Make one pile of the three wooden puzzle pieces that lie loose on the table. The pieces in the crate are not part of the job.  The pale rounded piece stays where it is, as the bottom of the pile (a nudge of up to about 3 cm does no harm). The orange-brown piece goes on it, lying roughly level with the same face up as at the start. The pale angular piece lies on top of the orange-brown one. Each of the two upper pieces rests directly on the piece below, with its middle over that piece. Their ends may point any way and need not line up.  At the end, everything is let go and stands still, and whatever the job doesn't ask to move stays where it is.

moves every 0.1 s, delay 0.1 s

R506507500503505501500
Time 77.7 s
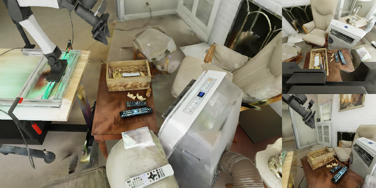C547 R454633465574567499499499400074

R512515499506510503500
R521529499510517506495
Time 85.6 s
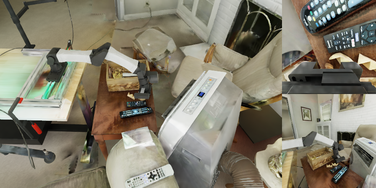C547 R511736463517599499403517520021

R501469500
R501458500
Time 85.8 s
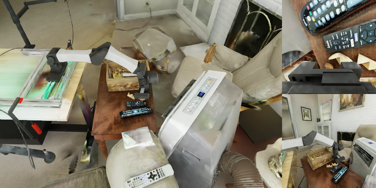C547 R509736463516599499403516520021

R499448495499501500500
R498440490500502500500
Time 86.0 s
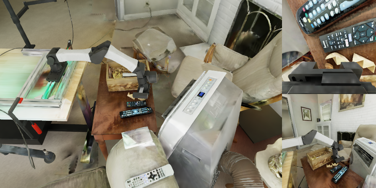C547 R507734464513599499403513520021

R494446480501503502500
R487457472502503505500
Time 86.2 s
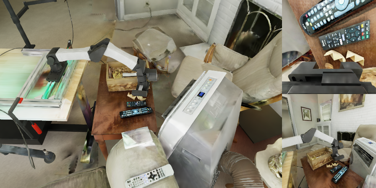C547 R504727462508600499403508521021

R486470471502503506500
R491475475502502504500
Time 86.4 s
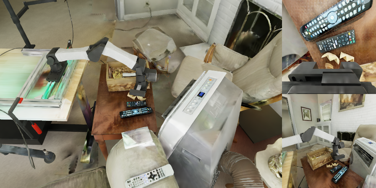C547 R500725458501600500403501523021

R499484486
R499498495501499500500
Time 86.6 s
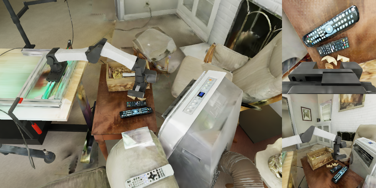C547 R499720452500600500403500526021

R498504502
R498503504
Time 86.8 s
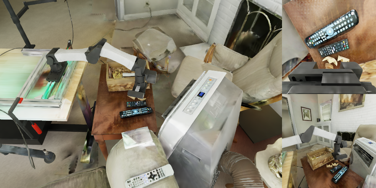C547 R499721451499600500403499525021

R499501504
R500499503
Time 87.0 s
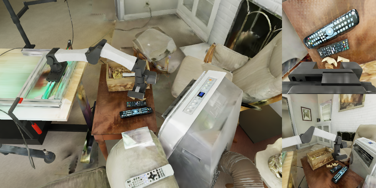C547 R499721451499600500403499525021

R500499503
R500499503
R500499503
R500499503
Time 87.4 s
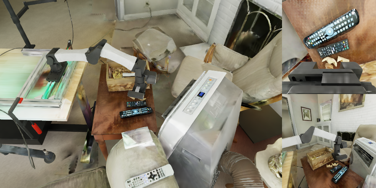C547 R499721451499600501403499525021

R500499502
R500499502
